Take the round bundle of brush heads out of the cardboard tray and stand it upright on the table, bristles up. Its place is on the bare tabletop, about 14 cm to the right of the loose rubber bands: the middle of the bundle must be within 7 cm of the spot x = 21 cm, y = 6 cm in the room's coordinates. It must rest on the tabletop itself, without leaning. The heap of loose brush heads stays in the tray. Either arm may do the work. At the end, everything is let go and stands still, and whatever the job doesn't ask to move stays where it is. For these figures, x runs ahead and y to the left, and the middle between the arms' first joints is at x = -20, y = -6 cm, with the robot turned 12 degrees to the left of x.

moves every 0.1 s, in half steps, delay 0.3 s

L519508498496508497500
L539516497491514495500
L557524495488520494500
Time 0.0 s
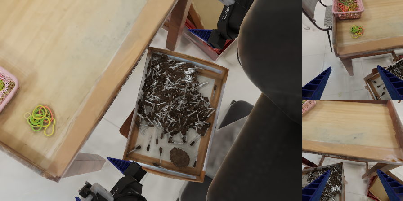C580 R527705337426560532538499592103e635638290 L469705243438559551563500577104e562641170

L566526495486524494500
L551522495488518494500
L549522496490518494500
L560528496488522493500
L553524495488520494500
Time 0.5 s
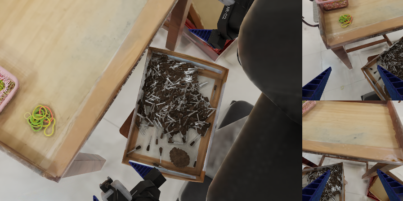C580 R527705337426560532538499592103e635638290 L480710242448567554574504567104e560636164

L554526496488520494490
L561534497486522494490
L552530497488518493494
L550530498490518494491
L555536500488524494492
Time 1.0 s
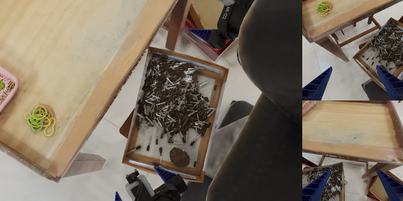C580 R527705337426560532538499592103e635638290 L493717241462575554585506552097e557632159

L548534499488520494500
L544534503488520494492
L551542504488522493492
L542536504490518494495
L537542507488520494495
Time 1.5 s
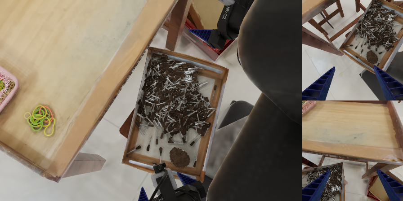C580 R527705337426560532538499592103e635638290 L507725241476582552594506535086e554633158

L534546510488522494495
L530542512491518495500
L517524507494510496500
L509522509495508498500
L506524513495510498500
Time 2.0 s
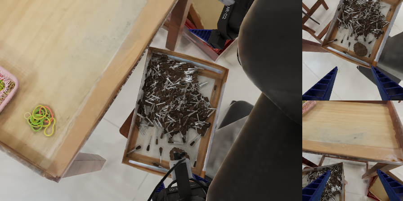C580 R527705337426560532538499592103e635638290 L517736242489588546599503516076e549640160

L507524510495510498500
L504520509496508497500
L505516506496506497500
L503512505
L503512507497504499500
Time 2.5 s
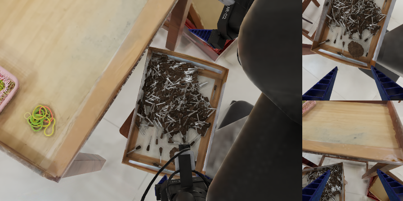C580 R527705337426560532538499592103e635638290 L520742244495591542600502508076e546646163

L503512505
L501510506499504498500
L503510505497506499500
L500506504
L502502504
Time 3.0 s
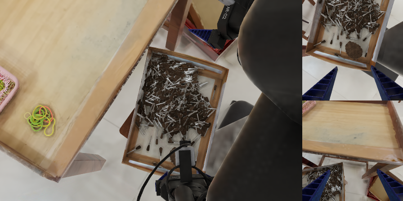C580 R527705337426560532538499592103e635638290 L520745245498592539600500505076e544649165

hold
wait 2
L500520509
L499538516
L500554522
L500564527
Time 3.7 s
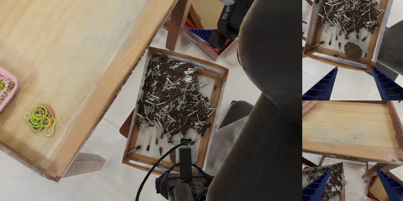C580 R527705337426560532538499592103e635638290 L521747246499592539600500503076e543651167

L500544518
L500536513
L499540516
L499538516
L499532512
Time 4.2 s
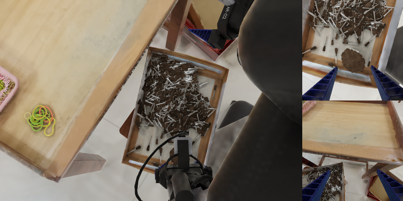C580 R527705337426560532538499592103e635638290 L520759251499592538600500503076e541657174

L501516506500500500460
L501504502500500500460
L501500502500500500460
L501500502502500499460
L501500502502500499460
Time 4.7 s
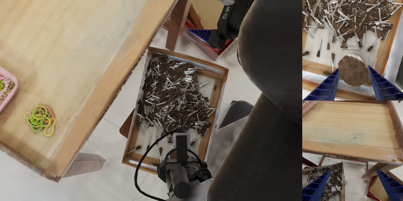C580 R527705337426560532538499592103e635638290 L520766254499592538600500503056e539660179

L497500499500500500460
L497488499
L498476501
L501456502
L500442500
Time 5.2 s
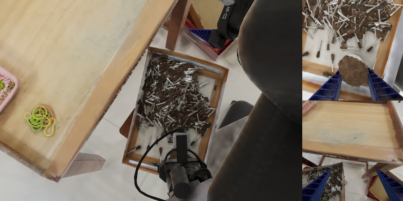C580 R527705337426560532538499592103e635638290 L520766254499592539600500502050e540660179

L499440503
L499442503
L500466500
L498490501
L500500500
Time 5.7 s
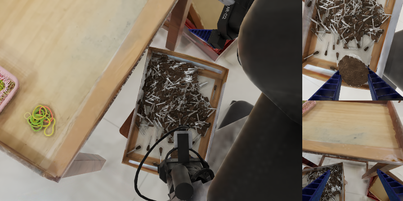C580 R527705337426560532538499592103e635638290 L520754254499592538600500502050e542657175

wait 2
L495468504
L491438509
L475414523
L466406530
L450406544
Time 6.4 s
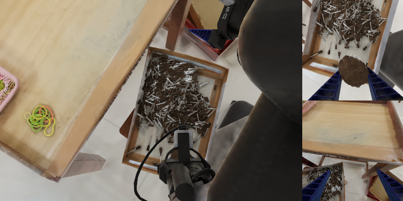C580 R527705337426560532538499592103e635638290 L520747254499592538600500502050e542656174

L443412552
L435420558
L429428561
L434446556
L442460550e416522547
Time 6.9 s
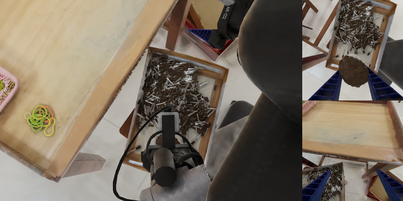C580 R527705337426560532538499592103e635638290 L510726262500593538600499502050e536661179

L447468543e407512538
L443472543
L442474546
L445476547e418494542
L443482547e412486533
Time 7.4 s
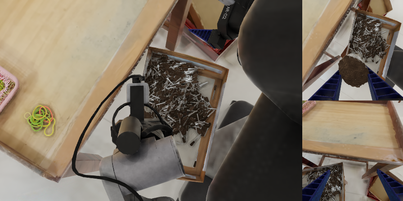C580 R527705337426560532538499592103e635638290 L495714275500592539600499503050e517667193

L439488545
L442488546
L443492547e435476536
L443498547e431470531
L440502542
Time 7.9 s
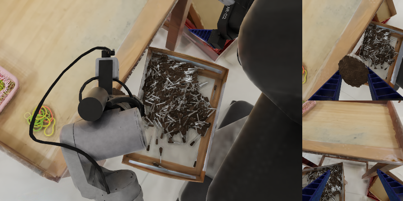C580 R527705337426560532538499592103e635638290 L481709286499592539600500503050e500666204

L446512544
L446518546
L451520541e463474533
L468512526e468478517
L476518514
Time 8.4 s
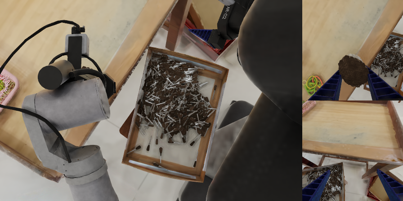C580 R527705337426560532538499592103e635638290 L466710298499592539600500502050e487660214

L483526515
L485526514
L488522512
L490516511
L493512508
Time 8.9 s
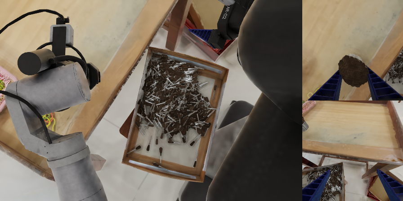C580 R527705337426560532538499592103e635638290 L459716304499592539600500503050e482657219

L496510506e489492501
L500510504e488492499
L496510502
L498510501
L499510503
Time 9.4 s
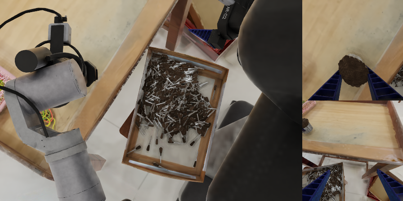C580 R527705337426560532538499592103e635638290 L457720306499592539600500503050e482656221

L499508503
L501504502
hold
hold
hold
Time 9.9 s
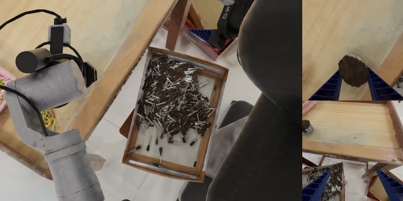C580 R527705337426560532538499592103e635638290 L456722306499592539600500503050e481655221

L501502502500500500532
L501502502500500500532
L500500500500500500527
L500498500500500500507
hold
hold
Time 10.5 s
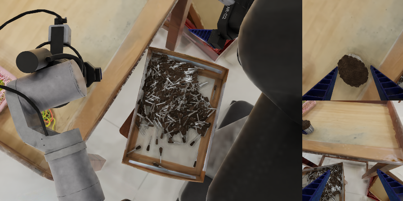C580 R527705337426560532538499592103e635638290 L456722306499592539600500503076e481655221

hold
L500478500
L499458498
L497426488
L498408477
L496416478
L499434479
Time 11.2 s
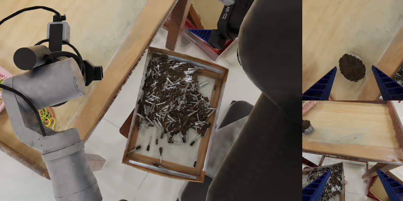C580 R527705337426560532538499592103e635638290 L457716306500592538600499503080e480655221

L500466487
L497488499
hold
hold
hold
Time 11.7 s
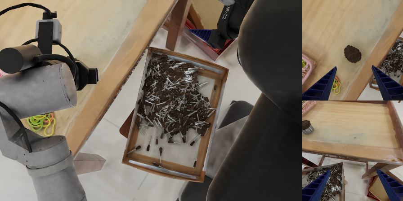C580 R527705337426560532538499592103e635638290 L456701301499592539600500503080e476652217

hold
hold
hold
hold
hold
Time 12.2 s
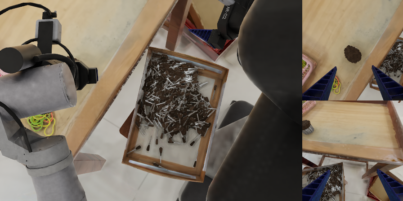C580 R527705337426560532538499592103e635638290 L456701301499592539600500503080e476652217

hold
hold
hold
hold
hold
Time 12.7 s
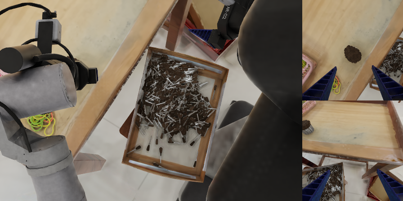C580 R527705337426560532538499592103e635638290 L456701301499592539600500503080e476652217

hold
hold
hold
hold
hold
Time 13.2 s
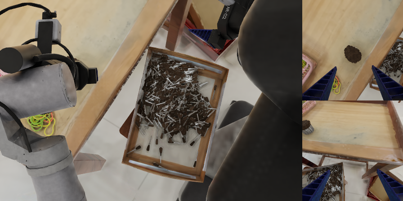C580 R527705337426560532538499592103e635638290 L456701301499592539600500503080e476652217

done
